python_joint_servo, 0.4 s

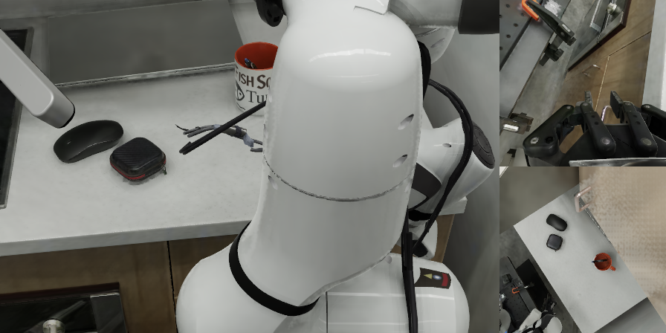R joints -6 0 -19 -164 65 140 -21, 303 -33 138, 18 56 -81, 85 32 41, 30. Camera -404 100 990, 74 -7 -67, -9 -100 0
arm.servo_j([-0.105, 0.005, -0.327, -2.867, 1.133, 2.441, -0.363])
arm.gripper.move(0.030)

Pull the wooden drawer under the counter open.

arm.servo_j([-0.137, 0.129, -0.333, -2.887, 1.595, 2.394, -0.621])
